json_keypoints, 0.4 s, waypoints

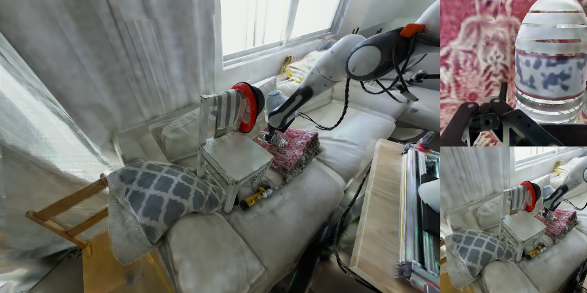R 607 -273 102, -9 -13 -99, 0 99 -13, 76. Camera 323 516 790, 52 -51 -68, -74 -67 -6
{"arm": {"points": [617.2, -257.3, 220.6, 606.4, -320.8, 108.6, 606.8, -225.9, 95.7]}}

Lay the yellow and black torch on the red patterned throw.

{"arm": {"points": [615.6, -255.8, 222.6, 604.2, -319.8, 111.1, 605.0, -225.2, 97.6]}}
